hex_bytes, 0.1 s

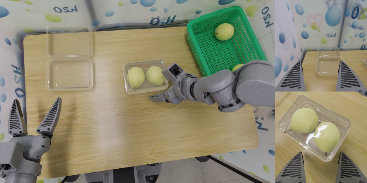R 170 684 94, -21 97 14, 74 6 67, 118. L -265 555 29, -6 39 92, 100 0 7, 119. Base. Camera 712, 10 99 12, 100 -10 0

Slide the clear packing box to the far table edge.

8397F68007FC8097FF00080080080080080080001C800800800
